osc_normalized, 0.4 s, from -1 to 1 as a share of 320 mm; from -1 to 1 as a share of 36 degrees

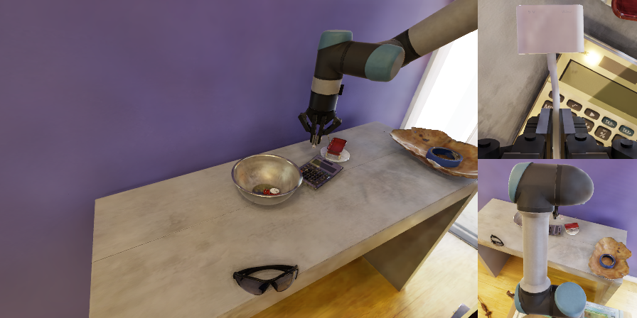R 585 240 113, 0 0 -100, -81 -59 0, 5. Camera 138 768 477, 73 -40 -56, -49 -87 -1

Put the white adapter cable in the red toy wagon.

[-0.021, -0.217, -0.025, -0.002, -0.001, -0.165, 0.99]
